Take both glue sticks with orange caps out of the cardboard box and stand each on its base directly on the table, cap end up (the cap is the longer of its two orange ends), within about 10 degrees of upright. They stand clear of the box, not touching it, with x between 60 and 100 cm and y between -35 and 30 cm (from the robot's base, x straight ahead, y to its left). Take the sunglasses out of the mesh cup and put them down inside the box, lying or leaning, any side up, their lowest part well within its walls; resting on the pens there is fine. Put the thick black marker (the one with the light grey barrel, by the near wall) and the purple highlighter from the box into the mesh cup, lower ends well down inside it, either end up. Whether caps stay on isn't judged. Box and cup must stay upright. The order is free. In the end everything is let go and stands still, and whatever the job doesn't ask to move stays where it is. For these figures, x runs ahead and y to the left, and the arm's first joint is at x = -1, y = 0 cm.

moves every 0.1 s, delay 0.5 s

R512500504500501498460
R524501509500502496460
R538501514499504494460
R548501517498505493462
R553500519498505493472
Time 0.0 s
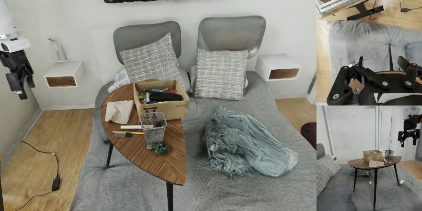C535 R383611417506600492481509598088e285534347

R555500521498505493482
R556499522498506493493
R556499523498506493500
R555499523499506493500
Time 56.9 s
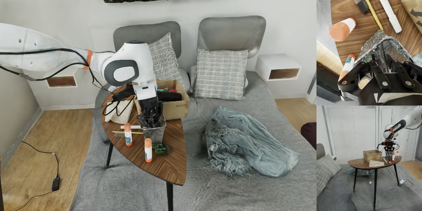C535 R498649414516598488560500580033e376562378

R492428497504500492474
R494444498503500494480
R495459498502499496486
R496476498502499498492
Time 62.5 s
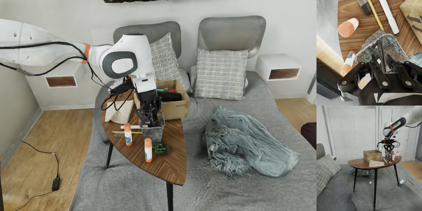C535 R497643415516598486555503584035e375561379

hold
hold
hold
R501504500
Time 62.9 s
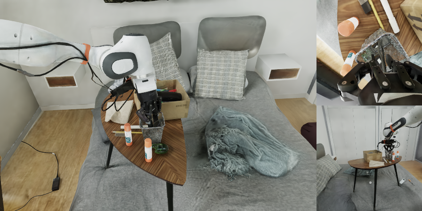C535 R497644415516598487555502584035e376561379

R502507500500501500500
R502510500
R503511500
R503511500
R503510499
R503509499
R502506499
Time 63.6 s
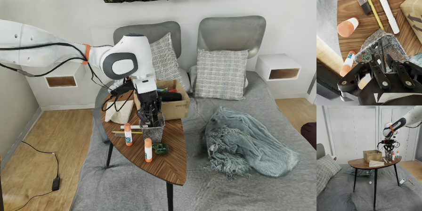C535 R497645415516598487555503584035e376561379

R501504500
R501502500
hold
hold
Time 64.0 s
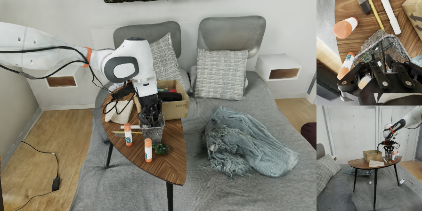C535 R498647415516598487555503584035e377562379

R500502500
R500503500
R500502500499501500466
R500503500499502500466
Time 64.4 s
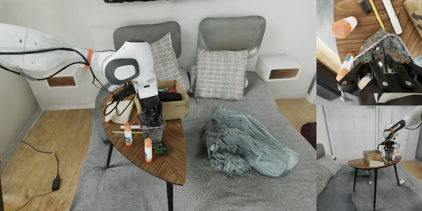C535 R498649415516598487555502584035e377563379

R500502500499502500470
R499503500499502500473
R499503500499501500474
R499503500499501500474
R499503500
R499503500
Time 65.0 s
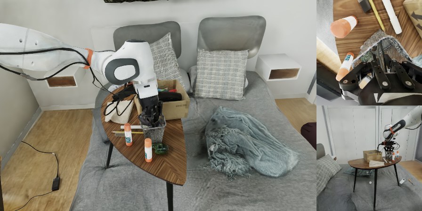C535 R498648415516598487555502584028e377563379

R499503500
R499503500
R499503500
R499503500
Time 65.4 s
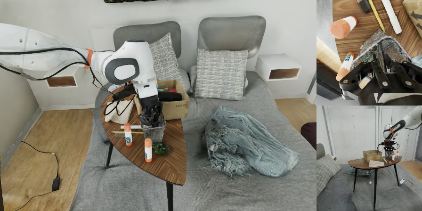C535 R498648415516598486556502583027e377563379

R499503500
R499503500
R499503500
R499503500
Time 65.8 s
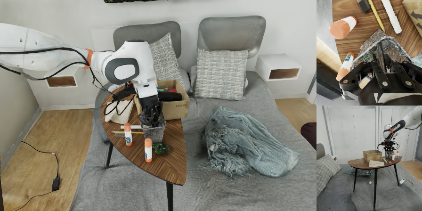C535 R498648415517598486556503583027e377563379

R499503500
R499503500
R499503500
R499503500
R499503500
R499503500
R499503500
R498496500
R497490501
R495474502501499500490
R493457503502499499490
R491434503503500496490
R489416502505500494476
R487427500504500495476
R483425498505500495476
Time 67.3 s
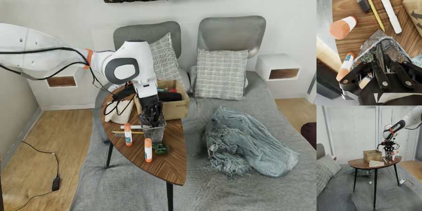C535 R498648415517598486556503583027e377563379

R481426498505500495490
R481444498505499497490
R481461498504499499490
R481478498
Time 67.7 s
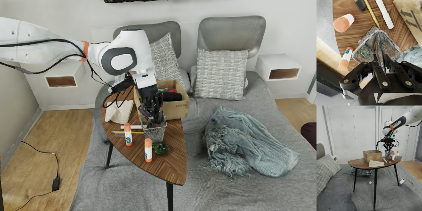C535 R500636417522597488556498583025e374559379

R483488498
R484490499
R486489499
R487487499
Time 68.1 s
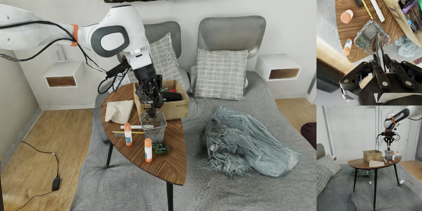C535 R500619417529595491556491583024e369553377

R490489499
R493493499
R497498499
R500502499
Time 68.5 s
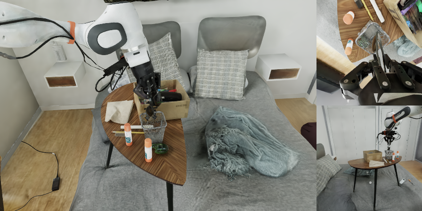C535 R498617416528596491556491582024e367551376

R503503499
R504503500
R504501501
R504501502
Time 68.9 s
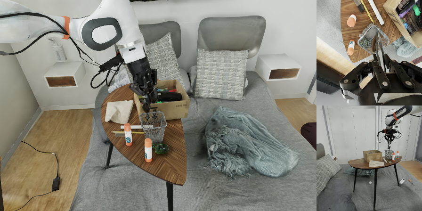C535 R495614416528596493556490583024e365549375

R504501502
R504501502
R504501501
R504500501
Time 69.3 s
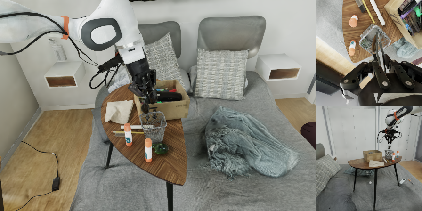C535 R494614416527596493555491583024e364548374

R504500501
R504499501
R504499501
R503499501
R502499500
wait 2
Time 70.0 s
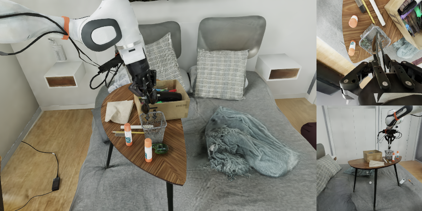C535 R494615416527596493555491583024e365548375

hold
hold
R500501506503504500490
R501502512505508499490
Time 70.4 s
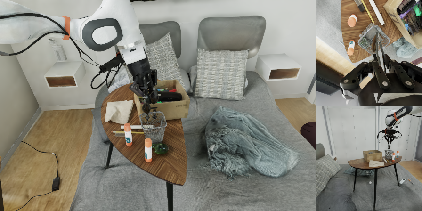C535 R495614416528596493555490583024e365549375

R502503521510514499490
R504503530514518498490
R505504536516521498490
R505504538517522498490
R505504539517523498490
R505504539517523498490
R506505539518523498490
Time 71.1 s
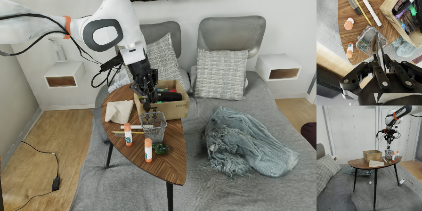C535 R495615419527596497560486578024e366549375

R507506540518523498490
R507508540518523498490
R508509541518524498490
R508511543518524499490
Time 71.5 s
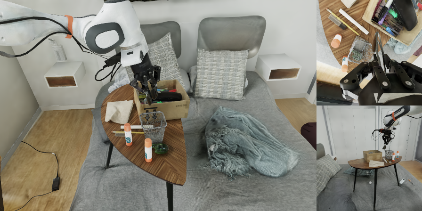C535 R497616430529595508576472559024e367551377

R509513544518524499490
R512514545517523499490
R515515546517523498490
R513511533513518499490
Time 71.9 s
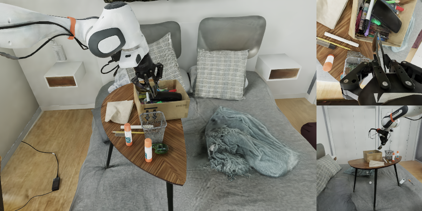C535 R499617440532593517584463539024e368553379

R515512533512517499490
R517512535513518498490
R516508530511516498490
R517511535512517498490
